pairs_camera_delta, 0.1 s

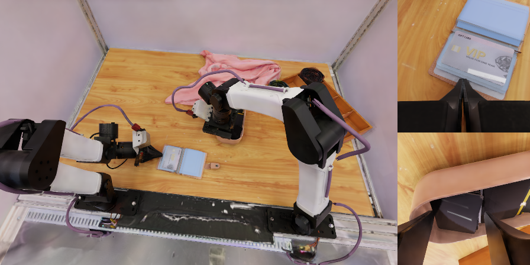R 114 -12 788, 4 32 95, 31 -90 30, 65. L -143 78 757, 93 1 37, 18 85 -49, 0. Camera 714, 0 -50 -86

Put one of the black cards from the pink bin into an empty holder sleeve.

R: position x=-1 y=-4 z=+0 rotation rx=+0.3 ry=-0.4 rz=+0.2 grip=+1 | L: position x=-4 y=+8 z=+6 rotation rx=-1.9 ry=-2.4 rz=+0.2
